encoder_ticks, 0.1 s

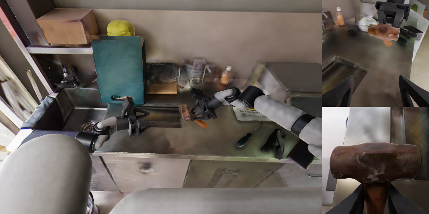R joints -27 41 -36 -91 6 10 -65, 524 -83 137, -2 70 -71, 100 1 -2, 28. L joints 14 39 -2 -112 23 3 -60, 488 103 161, 34 -92 -19, -93 -36 7, 59. Torso joints 720. Base. Camera 65 63 660, 70 -1 -71, -1 -100 1
1746,2509,1643,1010,2114,2166,1305,28,2207,2490,2028,774,2312,2079,1365,59,720,0,0,2048

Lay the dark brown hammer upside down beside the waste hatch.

1781,2511,1663,985,2169,2132,1316,0,2167,2453,1997,841,2301,2037,1308,61,720,0,0,2048
